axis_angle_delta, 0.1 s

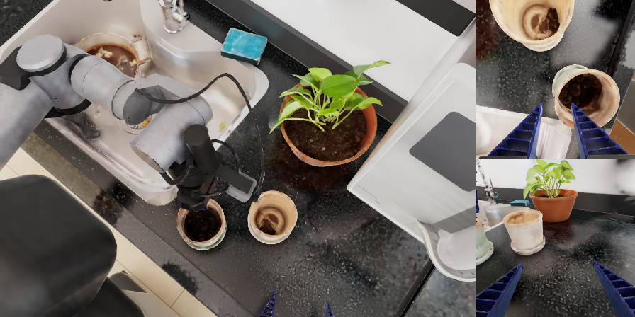R 260 -317 86, 88 43 -19, 44 -90 1, 102. L 305 -48 111, -1 -23 -97, -96 -26 8, 42. Camera 174 -227 971, 26 21 -94, 62 -78 0

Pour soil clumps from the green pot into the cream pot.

right position: 0.0 0.0 0.0; rotation: -0.80 0.52 0.28 0.1; gripper: 10.3
left position: 0.0 -0.3 -2.4; rotation: 0.80 -0.53 0.30 0.6; gripper: 4.2
